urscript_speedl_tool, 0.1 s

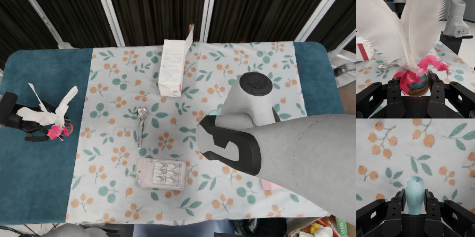R 158 757 238, -2 100 -3, -91 -3 -42, 29. L -370 708 244, 93 32 -16, -17 0 -99, 40. Camera 844, 0 93 36, 100 0 0

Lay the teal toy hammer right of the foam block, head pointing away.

speedl(in_tool([-0.033, 0.010, 0.078, -0.02, -0.07, 0.71]), a=5) # right
rq_move(255) # right
speedl(in_tool([0.000, 0.000, 0.000, 0.00, 0.00, 0.00]), a=5) # left
rq_move(255) # left
